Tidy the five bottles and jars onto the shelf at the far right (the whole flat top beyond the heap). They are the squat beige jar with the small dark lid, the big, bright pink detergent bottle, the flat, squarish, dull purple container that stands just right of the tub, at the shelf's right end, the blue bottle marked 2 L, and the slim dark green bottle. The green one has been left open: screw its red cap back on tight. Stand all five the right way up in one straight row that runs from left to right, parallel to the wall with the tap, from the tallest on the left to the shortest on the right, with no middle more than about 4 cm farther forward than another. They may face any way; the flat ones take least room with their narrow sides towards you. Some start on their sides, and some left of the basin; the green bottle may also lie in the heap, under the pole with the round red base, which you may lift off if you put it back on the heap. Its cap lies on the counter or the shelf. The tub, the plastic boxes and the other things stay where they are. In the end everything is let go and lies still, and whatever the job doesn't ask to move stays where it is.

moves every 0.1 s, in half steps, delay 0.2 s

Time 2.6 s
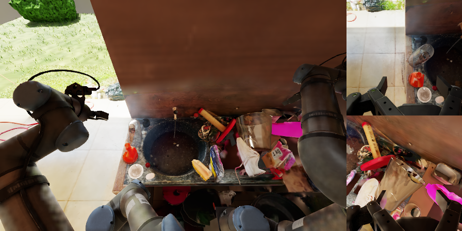C549 R650639393476592530585505552088 L405627356498587549600502500088

R597730401519484507500
R575710387518486505500
R549668397517490503500
R526608428512494501500
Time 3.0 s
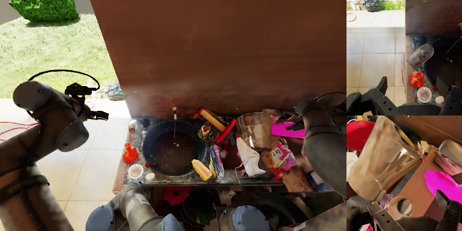C549 R670682379468588536579503562088 L405627356498587549600502500088

R511548466505498502500
R503512492
hold
hold
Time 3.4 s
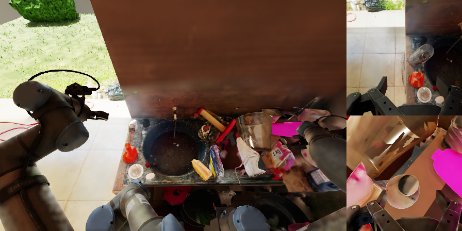C549 R675700367466585541576500565088 L405627356498587549600502500088

hold
R494510505500500500483
R487518510500500500483
R486516509500500500483
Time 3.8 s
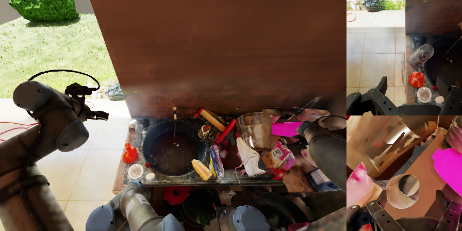C549 R675700367465585540576500565088 L405627356498587549600502500088

R488518508
R489522510
R486530513
R488528512
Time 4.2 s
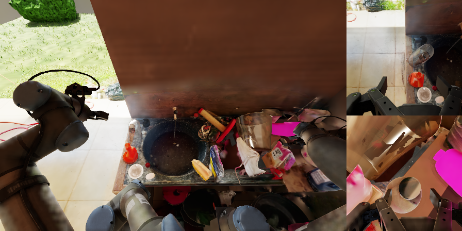C549 R673703369466585540576500565071 L405627356498587549600502500088

R491520509
R494514505
R496508502500500500460
R498504501500500500460
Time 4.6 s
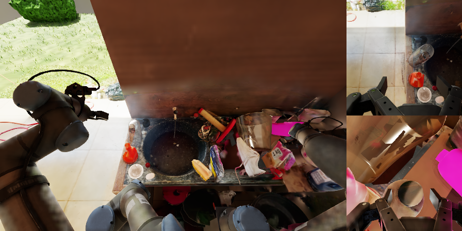C549 R671707371466585540576500565071 L405627356498587549600502500088

R500502500500500500460
R499502498500500500460
R499502498500500500460
R499502498500500500460
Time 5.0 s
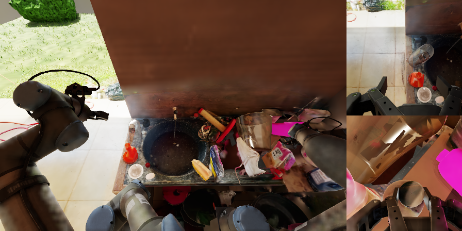C549 R671708371466585541576500565047 L405627356498587549600502500088

R499502498500500500460
hold
hold
hold
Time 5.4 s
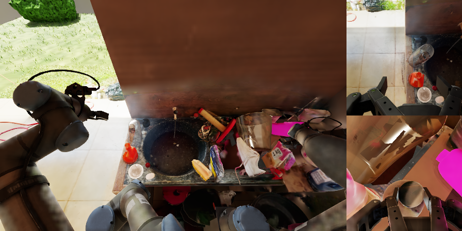C549 R671708371466585541576500565047 L405627356498587549600502500088

hold
R499482498
R499464498
R521424512500516500490
R546398527499532498490
R570388540500544500490
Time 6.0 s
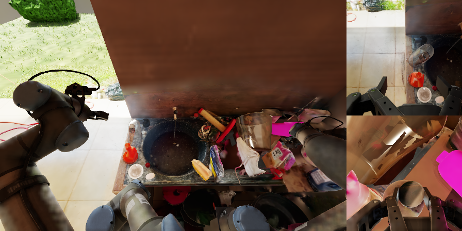C549 R671704371466585541577500564047 L405627356498587549600502500088

R578396543500544500490
R581400546502544499490
R581402546499544498490
R581404546500544500490
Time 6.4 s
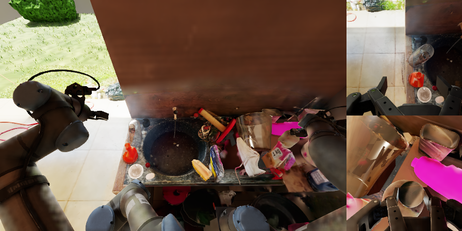C549 R681688377475585547589501546047 L405627356498587549600502500088

R581404546500544500490
R579404547500544500490
R579404547500544500490
R579404547500542500490
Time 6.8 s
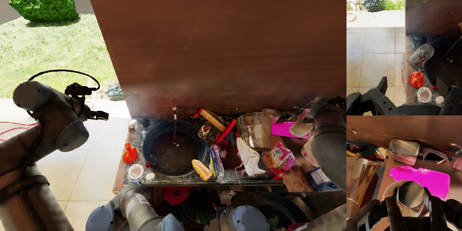C549 R697668386492585552599500516047 L405627356498587549600502500088

R579404547500542500490
R551438529500528500490
R521474512500512500490
hold
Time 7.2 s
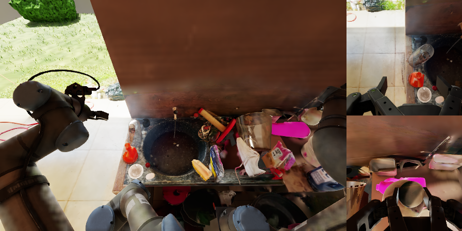C549 R712651394506585552599500489047 L405627356498587549600502500088

hold
hold
R516506506500504500490
R559532517500516500490
